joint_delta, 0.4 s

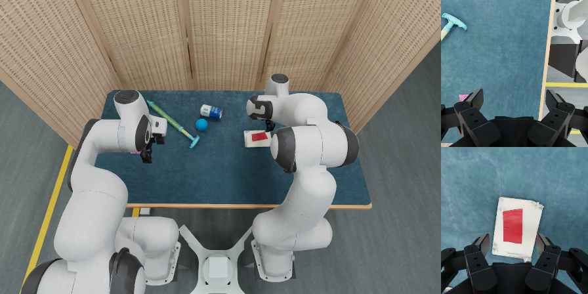R joints -5 15 3 -125 -1 140 34, 556 -265 129, -1 0 -100, -98 -17 1, 64. L joints 0 -40 0 -154 1 112 45, 323 251 305, -3 1 -100, -100 1 3, 85. Camera -135 -1 1193, 47 -2 -88, -3 -100 1

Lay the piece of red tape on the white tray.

done
